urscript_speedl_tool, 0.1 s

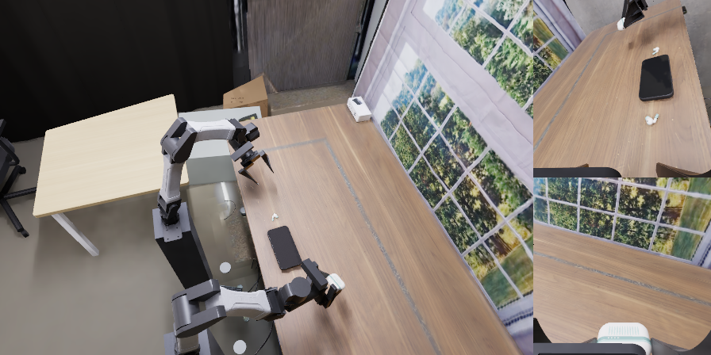R 214 1075 366, 85 22 49, 52 -15 -84, 58. L -7 1082 803, 60 37 -71, -79 42 -45, 74. Camera 1197, 0 80 59, 100 0 0

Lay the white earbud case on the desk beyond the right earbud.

speedl(in_tool([-0.052, 0.122, 0.025, -0.47, -0.07, 0.25]), a=5) # right
rq_move(197) # right
speedl(in_tool([0.000, 0.000, 0.000, 0.00, 0.00, 0.00]), a=5) # left
rq_move(1) # left
